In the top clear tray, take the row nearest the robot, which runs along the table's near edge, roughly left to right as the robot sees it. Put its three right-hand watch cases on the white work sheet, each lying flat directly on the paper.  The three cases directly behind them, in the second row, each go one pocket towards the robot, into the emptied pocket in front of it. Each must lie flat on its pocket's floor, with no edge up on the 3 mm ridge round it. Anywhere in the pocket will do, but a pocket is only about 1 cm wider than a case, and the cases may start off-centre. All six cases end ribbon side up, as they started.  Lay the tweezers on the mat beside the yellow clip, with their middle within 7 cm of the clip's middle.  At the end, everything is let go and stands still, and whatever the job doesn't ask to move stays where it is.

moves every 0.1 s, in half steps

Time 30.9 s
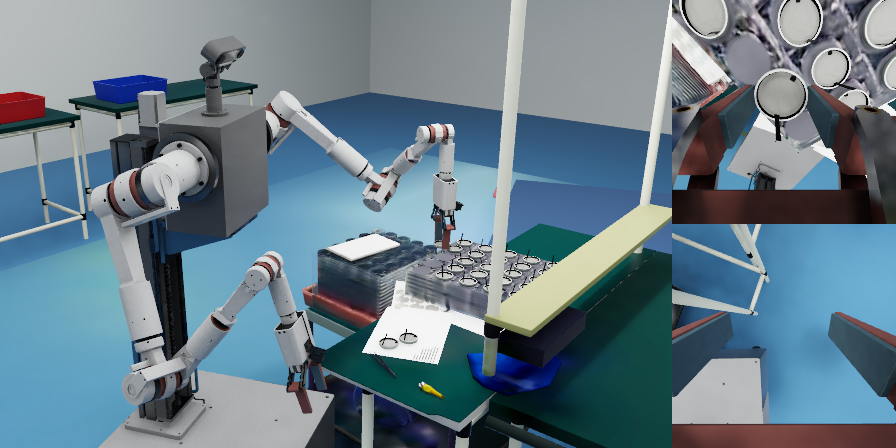C520 R493722578527596492467502406079e414710587 L578693732500600500524500403047e543663793 E500537

L469498371
L469498371
L469496371e486490385
L466496370e480486385
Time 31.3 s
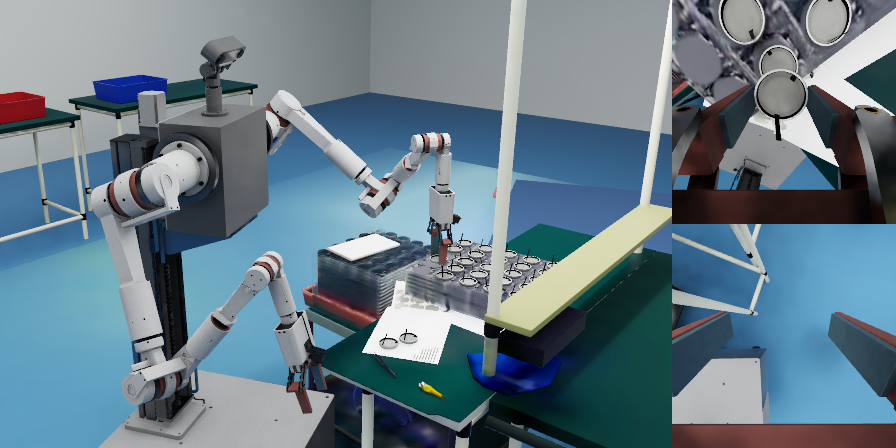C520 R493722578527596492467502406079e414710587 L571693704500600500524500403047e542661770 E500537

L464498369
L467498372
L469506378
L471516383
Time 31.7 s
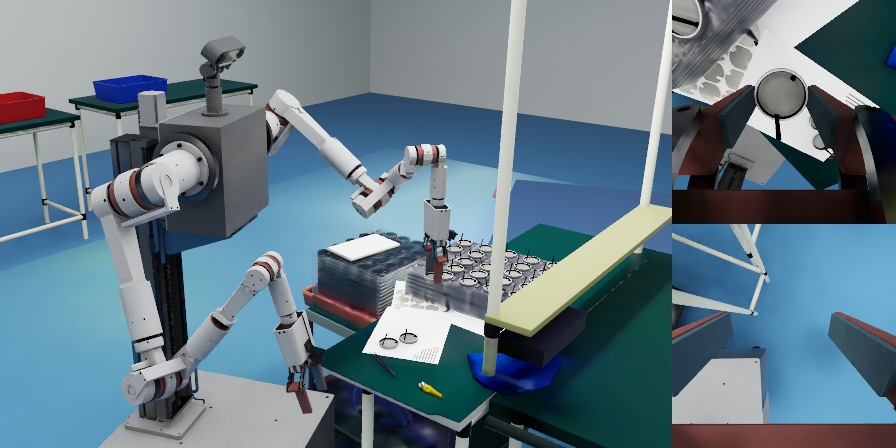C520 R493722578527596492467502406079e414710587 L565694680500600499524499403047e538655751 E500537

L476540405
L479560427
L485580454e486506483
L492594475e492518501
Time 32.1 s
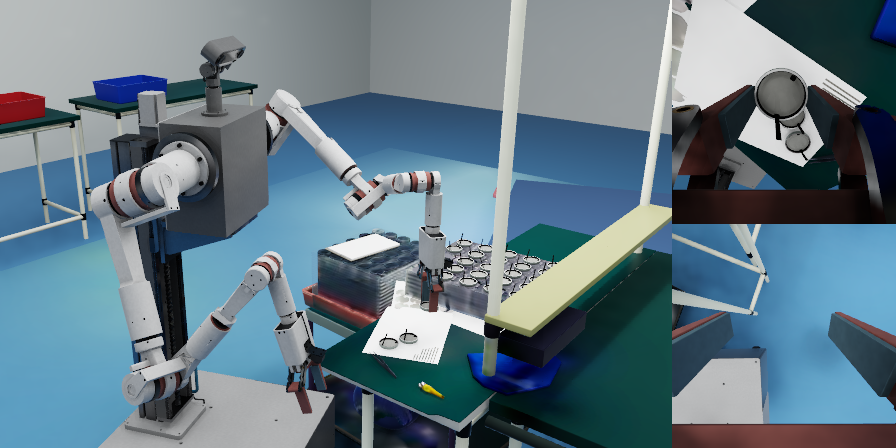C520 R493722578527596492467502406079e414710587 L561709662500600498523498403047e532654741 E500537

L498582492
L498568501
L498546501
L499528503
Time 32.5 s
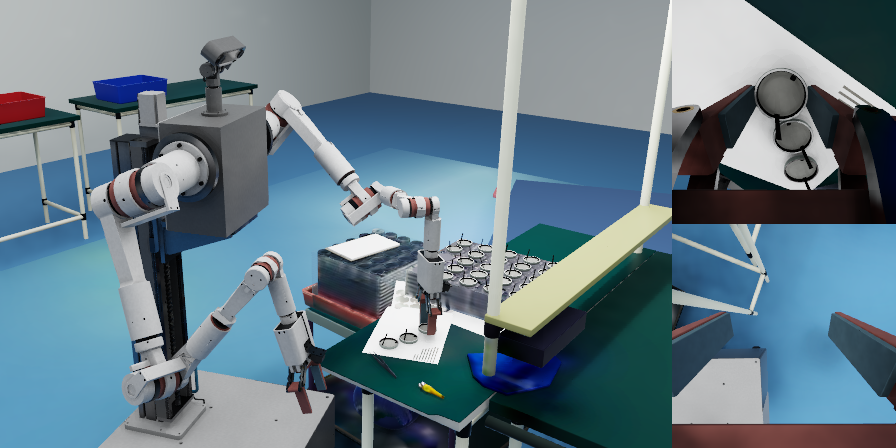C520 R493722578527596492467502406079e414710587 L560722661500600499524499403047e531659742 E500537

L498520501
L500514500
L500508500
hold
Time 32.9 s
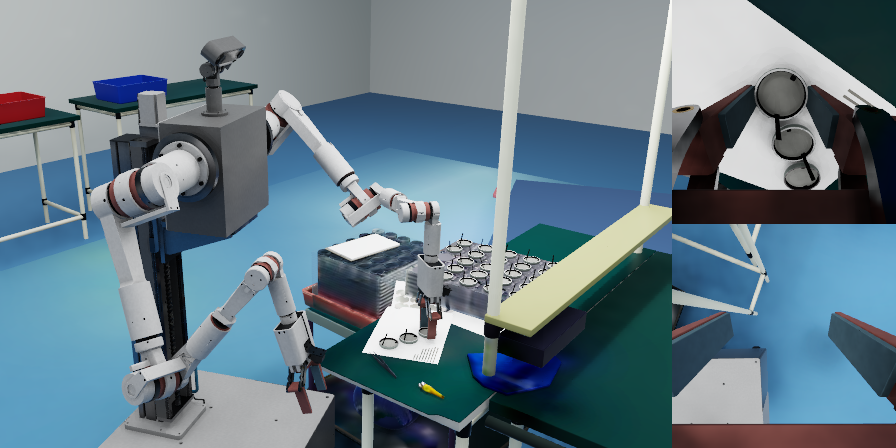C520 R493722578527596492467502406079e414710587 L561724661500600499524499403047e530660742 E500537

hold
hold
L500500500500500500514
L500500500501498502514
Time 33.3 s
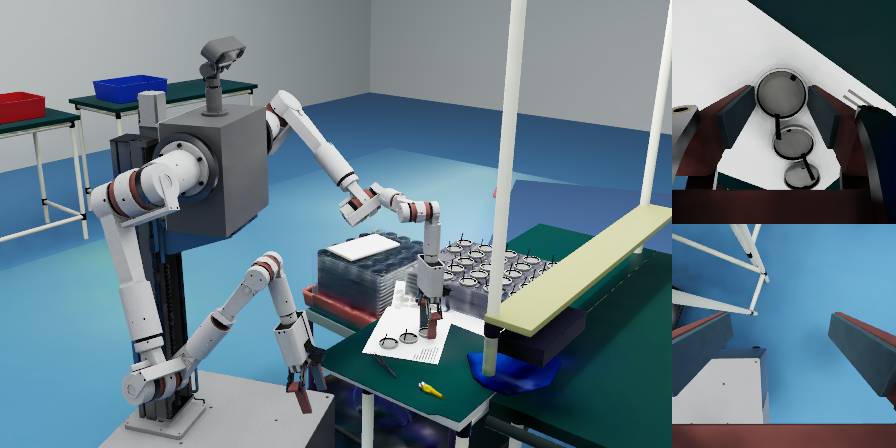C520 R493722578527596492467502406079e414710587 L561724662500600499524500403053e530660742 E500537

L500500500501498502510
hold
hold
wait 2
L500464500
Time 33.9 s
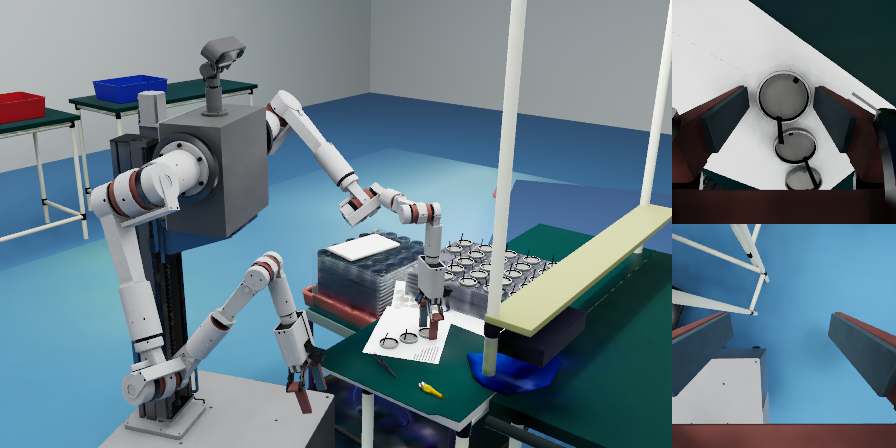C520 R493722578527596492467502406079e414710587 L561724662499600500525501403059e531658742 E500537

L500430500
L504398501
L504376505
L514388523
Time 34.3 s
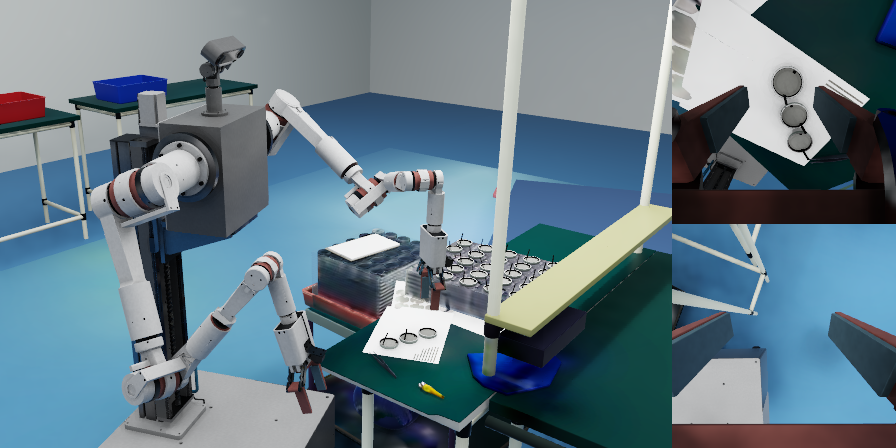C520 R493722578527596492467502406079e414710587 L561702664499600500524500403059e534651741 E500537

L523408539
L537438568
L547464592
L554482609
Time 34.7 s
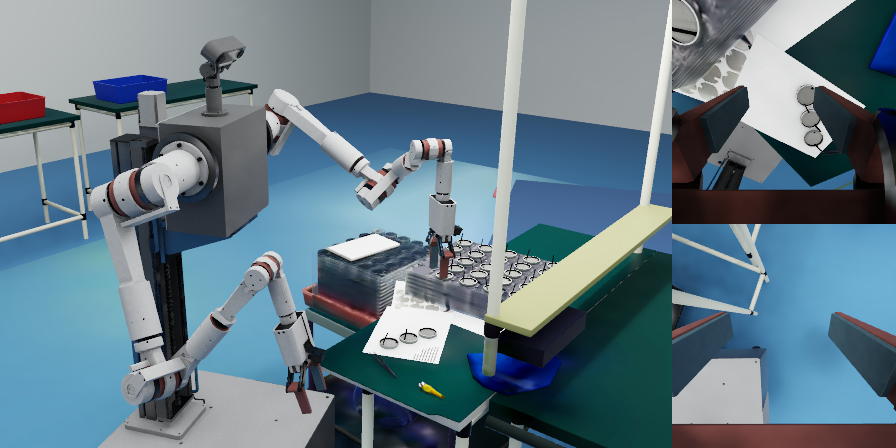C520 R492722578527596492467502406079e414710587 L569689679499600500524500403059e541648751 E500537

L559496617
L561502621
L561502623
L559500624
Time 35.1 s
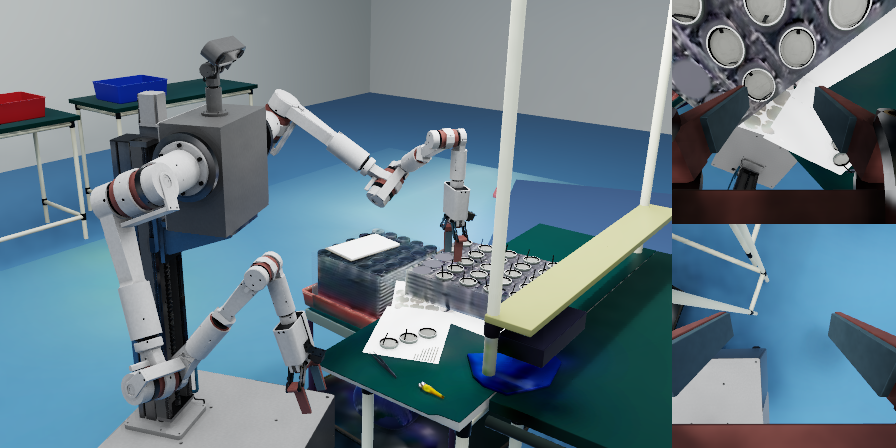C520 R492722578527596492467502406079e414710587 L582689705499600500524500403059e547652771 E500537

L559500624
L556500612e505514572
L551502605e500514563
L536510579
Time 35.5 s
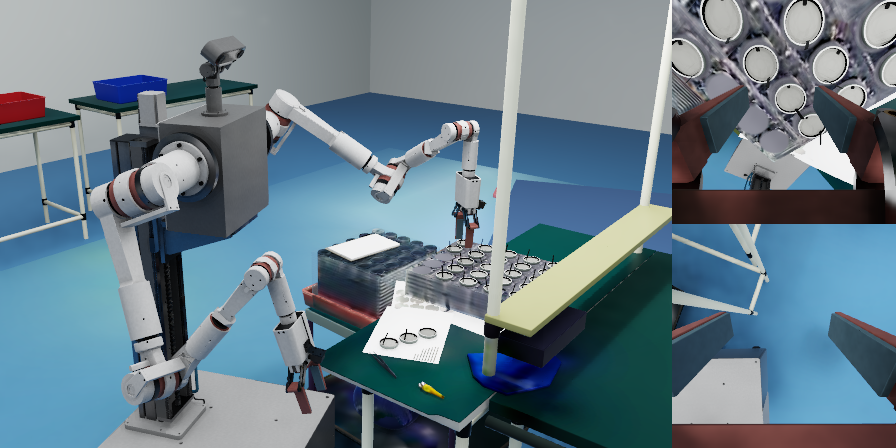C520 R492722578527596492467502406079e414710587 L593690729499600500524500403059e548654787 E500537

L528518560
L516530535
L507538515
L502530506
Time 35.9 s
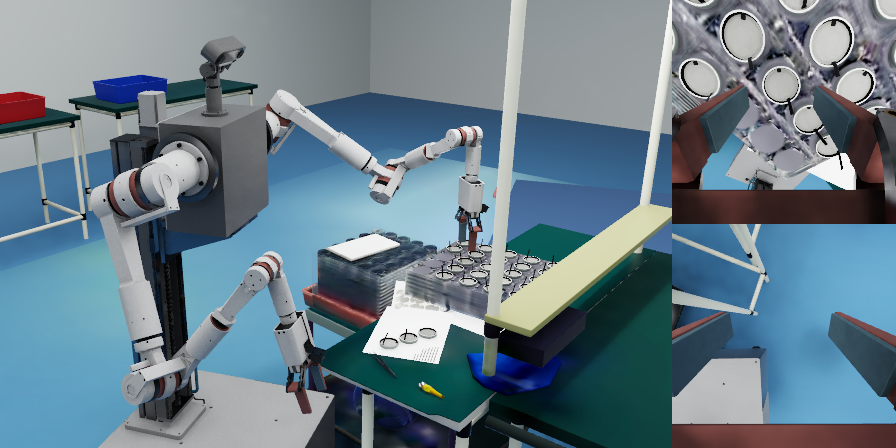C520 R492722578527596492467502406079e414710587 L596696735499600499524500403059e547656793 E500537

L498520501
L498510501
hold
hold
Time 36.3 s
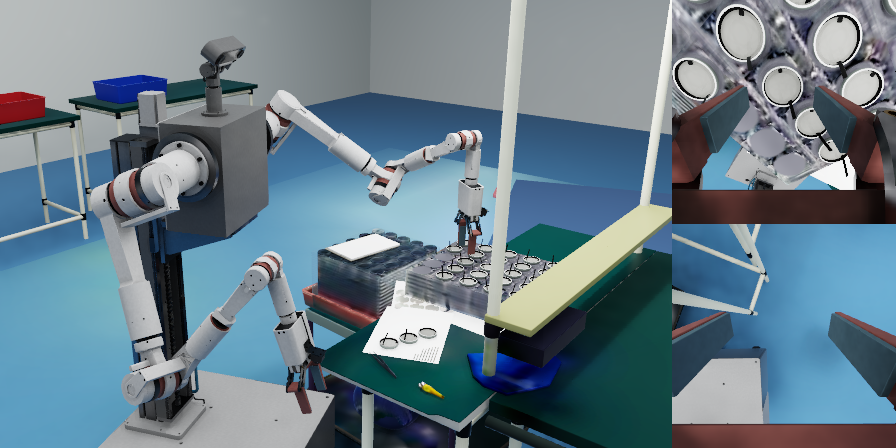C520 R492722578527596492467502406079e414710587 L596698735499600500525500403059e547658793 E500537

hold
L502520499
L502540499498502501500
L499538503
L499532503
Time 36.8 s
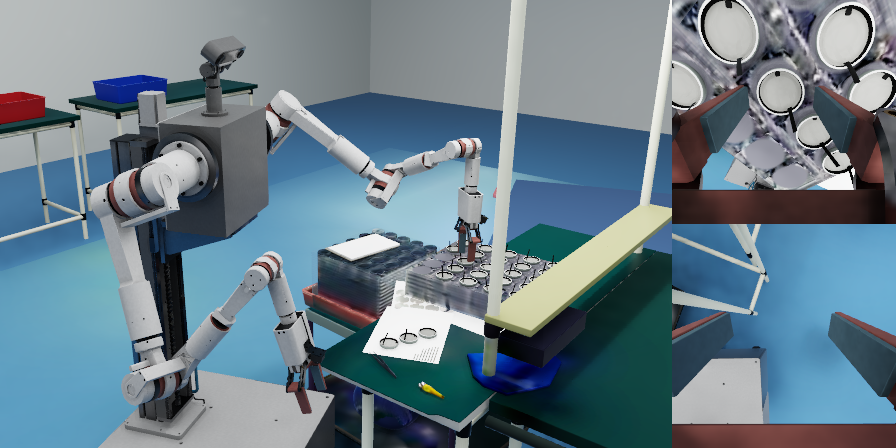C520 R492722578527596492467502406079e414710587 L596704735499600498523499403059e545661795 E500537

L499522503
L498516501
L500508500
hold
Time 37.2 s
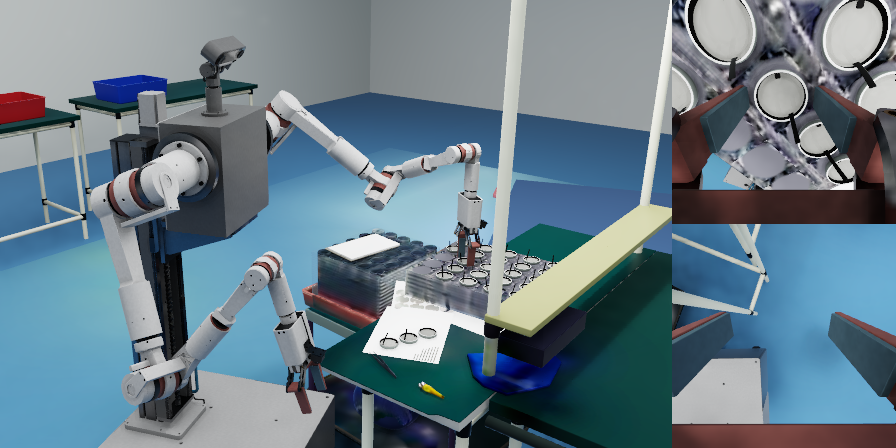C520 R492722578527596492467502406079e414710587 L596707735499600498523499403059e544662795 E500537

hold
hold
L500500500500500500469
L500500500500500500469
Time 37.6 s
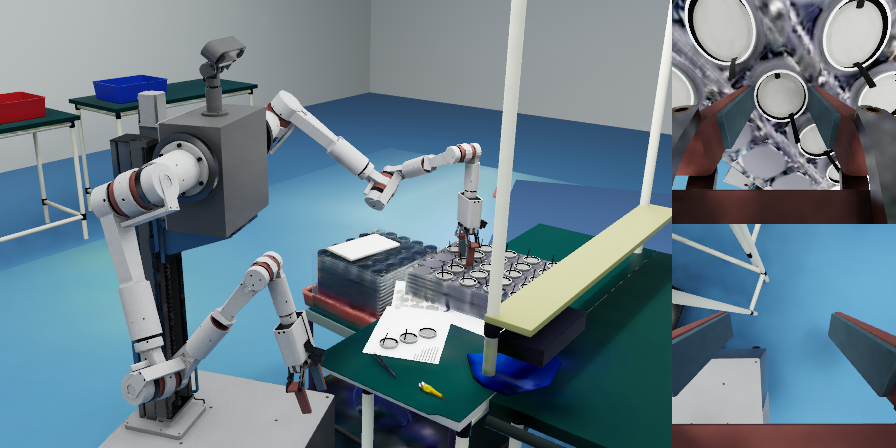C520 R492722578527596492467502406079e414710587 L596707735499600498523499403047e545662795 E500537

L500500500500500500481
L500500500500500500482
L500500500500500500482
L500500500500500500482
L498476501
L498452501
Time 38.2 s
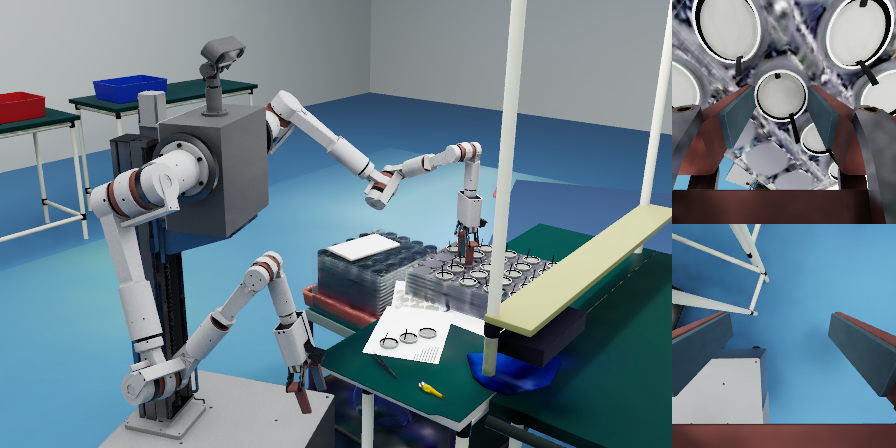C520 R492722578527596492467502406079e414710587 L596705736498600499523500403047e545662795 E500537

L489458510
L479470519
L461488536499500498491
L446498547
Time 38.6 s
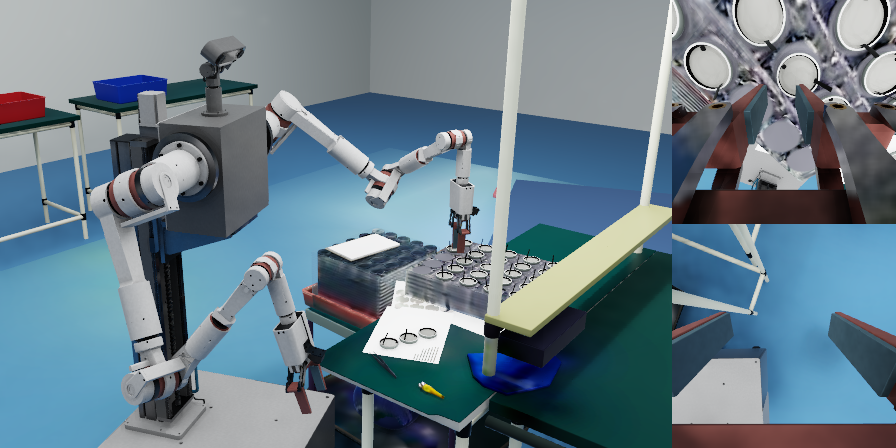C520 R492722578527596492467502406079e414710587 L591698739500600499523499403026e545662798 E500537

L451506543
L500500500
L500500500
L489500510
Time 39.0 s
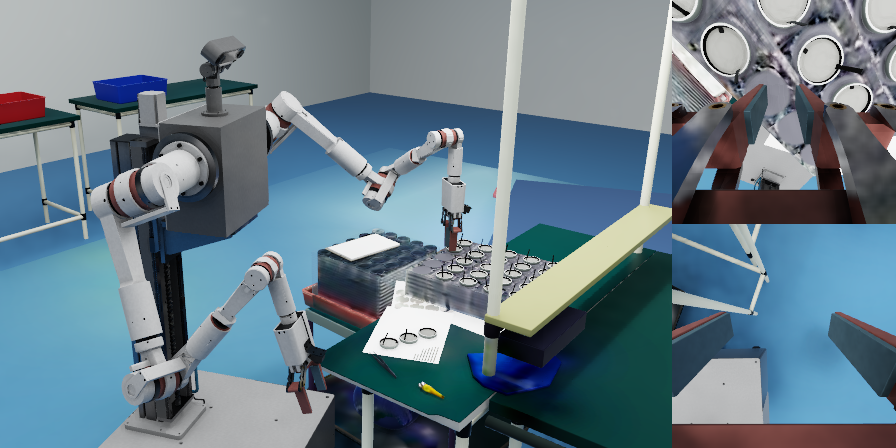C520 R493722578527596492467502406079e414710587 L586699744500600499523499403027e542665803 E500537

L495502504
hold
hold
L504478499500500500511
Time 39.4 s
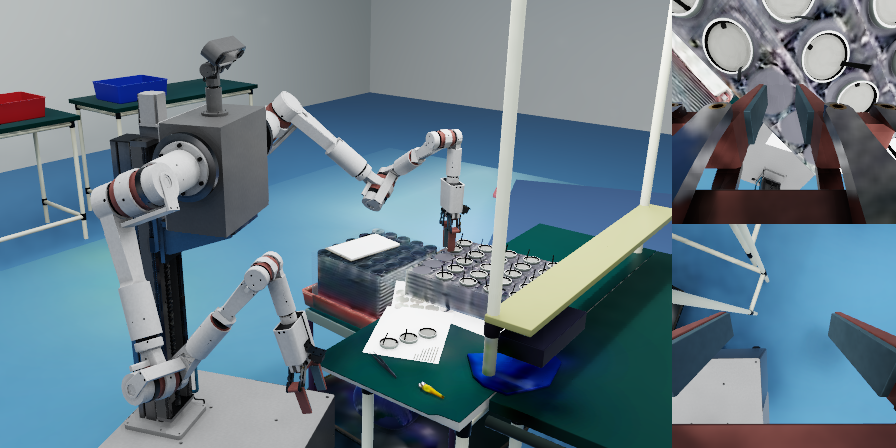C520 R493722578527596492467502406079e414710587 L585698745500600499523499403029e542665803 E500537

L507458496500500500511
L523464480500500500518
L538480467500500500512
L539494464502498499517
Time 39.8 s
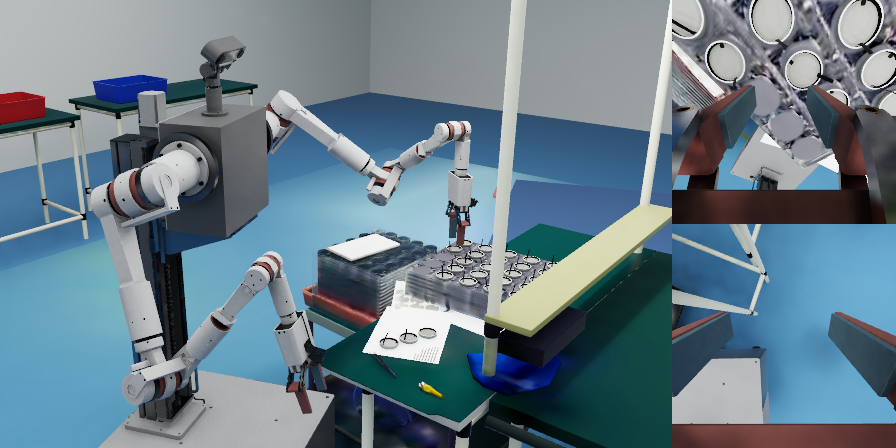C520 R493722578527596492467502406079e414710587 L590693741499600499524499403047e546659799 E500537

L538502467502498499511
L522514478500500500508
L510522491
L503522497
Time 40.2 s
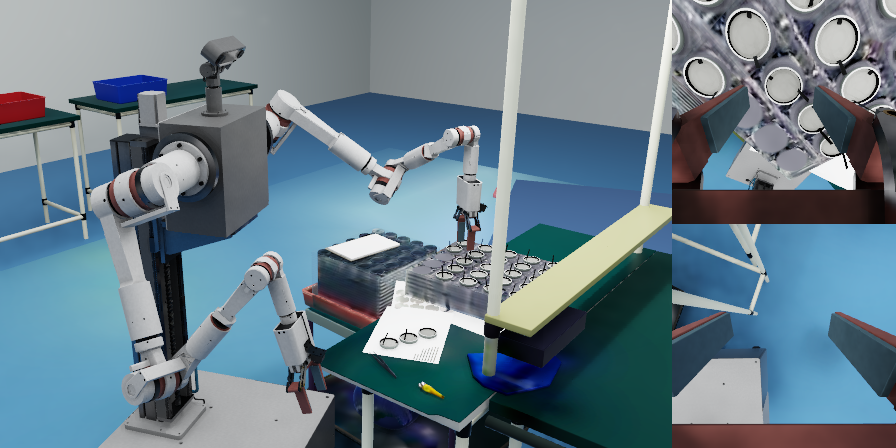C520 R493722578527596492467502406079e414710587 L595696736500600499525499403058e547657794 E500537

L500518500
L500510500
hold
hold
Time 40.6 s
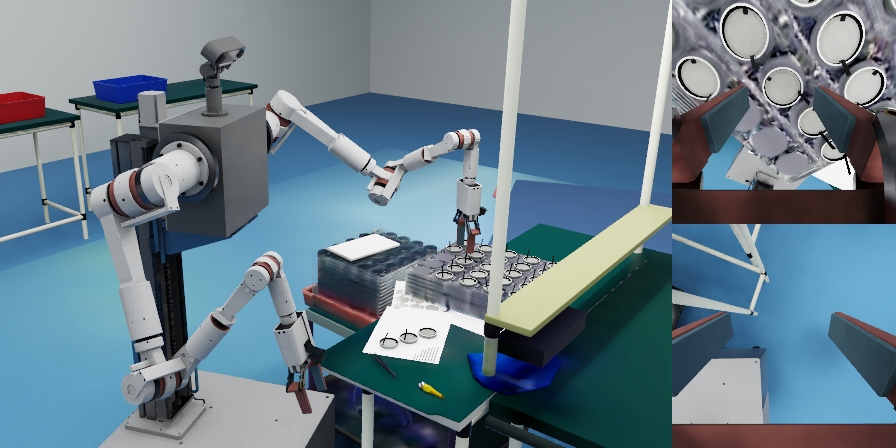C520 R493722578527596492467502406079e414710587 L595697736500600499524499403058e546658795 E500537

hold
L500518500
L500538500
L498540501
L498532501
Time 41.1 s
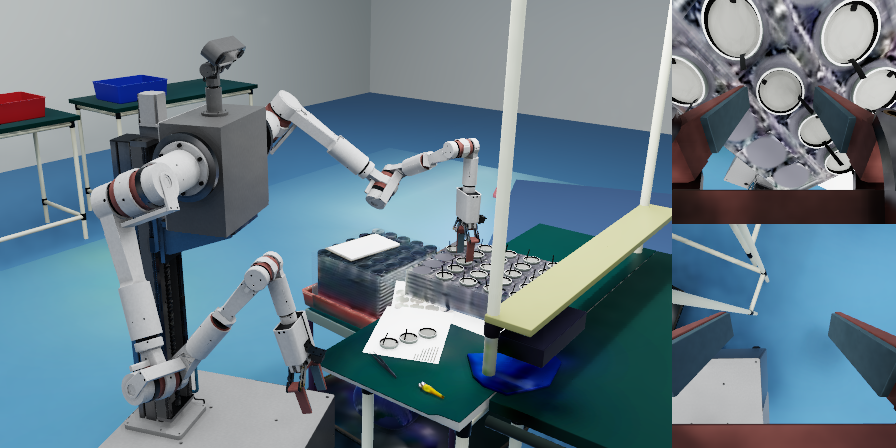C520 R493722578527596492467502406079e414710587 L595704735500600499524499403058e545661795 E500537

L499522503
L499516503
L500508500
hold
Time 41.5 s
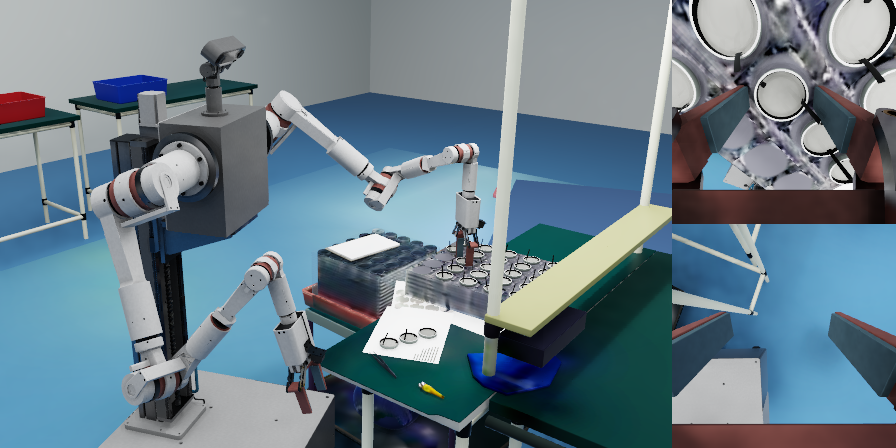C520 R493722578527596492467502406079e414710587 L595707735500600499524499403058e544663796 E500537

hold
hold
L500500500500502500470
L500500500500502500470
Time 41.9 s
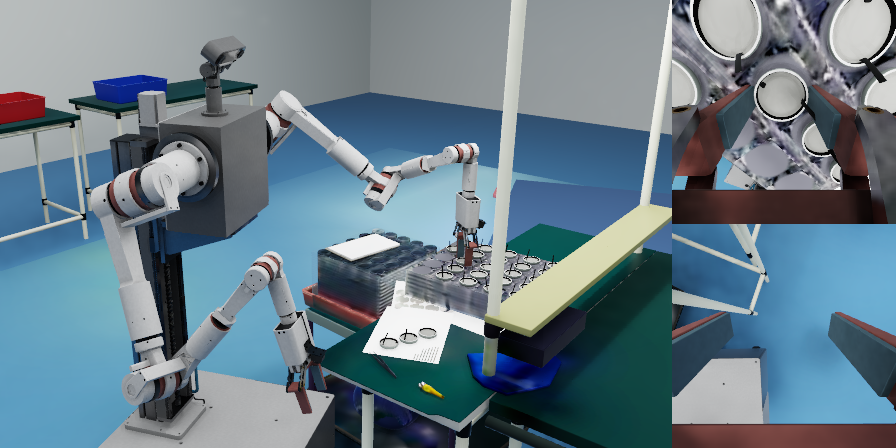C520 R493722578527596492467502406079e414710587 L595707736500600499524499403048e544663796 E500537

L499500503500500500480
L500500500500500500482
L500500500500500500482
L500498500500500500482
L498476501
L498454501
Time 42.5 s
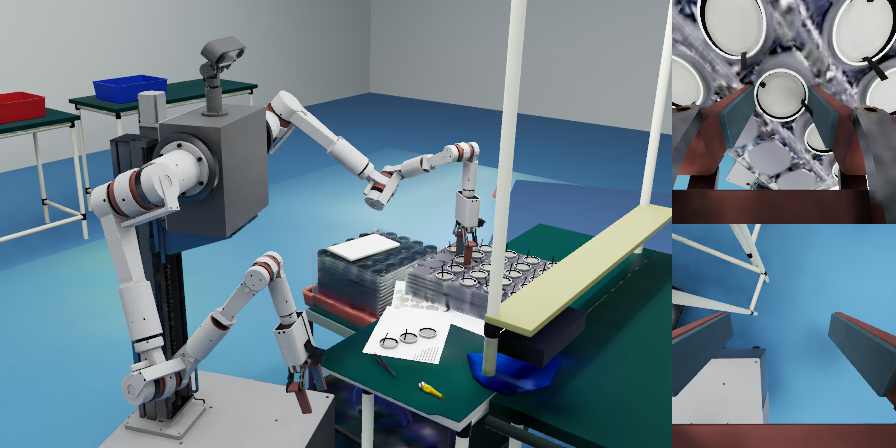C520 R493722578527596492467502406079e414710587 L595705736499600500524500403047e544662796 E500537

L490458509
L481470519
L462484533
L447496545
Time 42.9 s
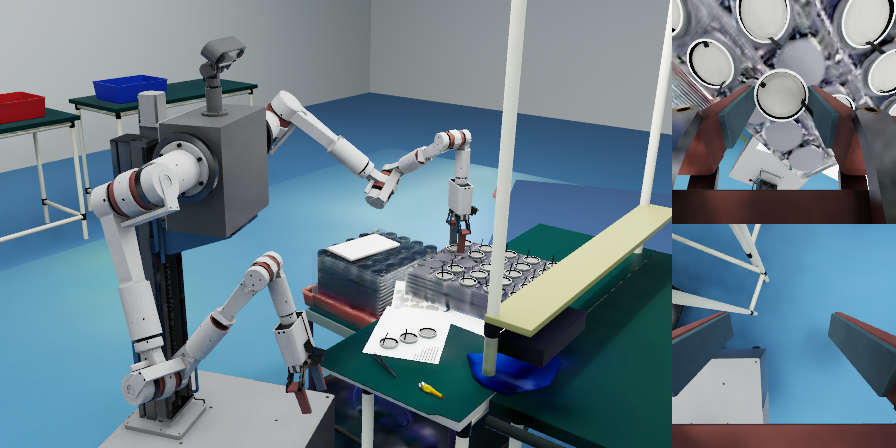C520 R492722578527596492467502406079e414710587 L589698741500600500523500403047e544663800 E500537

L454504540
L464508533
L480518517e481528513
L492530507e482526504
